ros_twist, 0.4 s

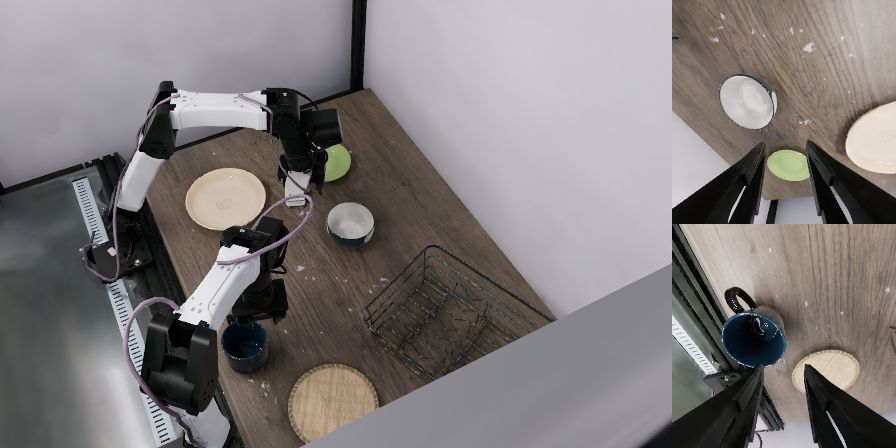R 183 -121 142, -1 -2 -100, 97 -26 -1, 39. L 404 128 159, 15 -8 -99, -86 49 -17, 40. Camera 38 -725 1232, 28 55 -79, 89 -45 0

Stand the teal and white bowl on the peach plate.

right_twist: {linear: {x: 0.000, y: 0.000, z: 0.000}, angular: {x: 0.00, y: 0.00, z: 0.00}}
right_gripper: {position: 0.040}
left_twist: {linear: {x: 0.008, y: -0.006, z: -0.091}, angular: {x: 0.06, y: 0.07, z: -0.02}}
left_gripper: {position: 0.040}
